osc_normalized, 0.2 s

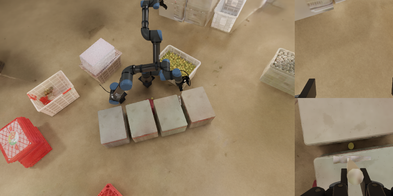R 544 326 542, 15 18 -97, 89 -44 6, 17. L -530 865 610, -9 49 -87, 99 15 -1, 87. Camera 1175 -363 2165, -41 19 -89, 54 84 -7

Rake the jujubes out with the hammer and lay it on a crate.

[0.354, -0.044, -0.105, -0.012, -0.042, 0.066, 1.00, 0.000, 0.000, 0.000, 0.000, 0.000, 0.000, -1.00]
